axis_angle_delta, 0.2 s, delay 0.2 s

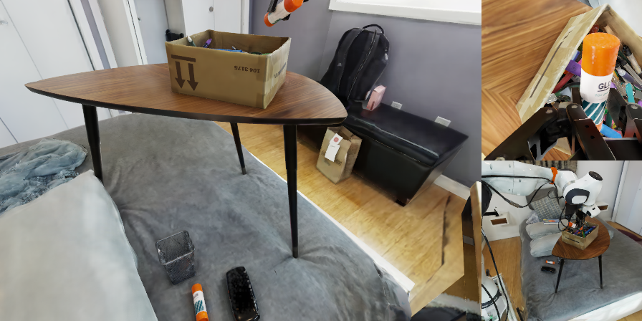R 620 -24 168, 10 40 -91, 60 70 38, 27. Camera 352 477 204, 46 -65 -61, -80 -59 2

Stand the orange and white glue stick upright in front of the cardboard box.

position: -2.8 1.1 0.3; rotation: 0.71 0.35 -0.62 23.1; gripper: 0.0
